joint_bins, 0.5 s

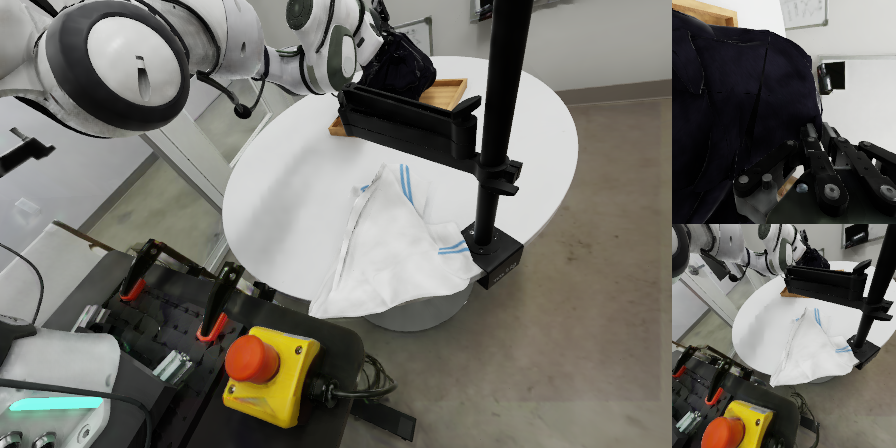R joints -6 96 -8 -32 6 186 95, 916 -147 158, 83 -17 -54, 53 -11 84, 9. Camera 132 -423 451, 47 47 -74, 37 -87 -32

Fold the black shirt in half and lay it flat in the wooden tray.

129 131 122 135 130 124 133 1
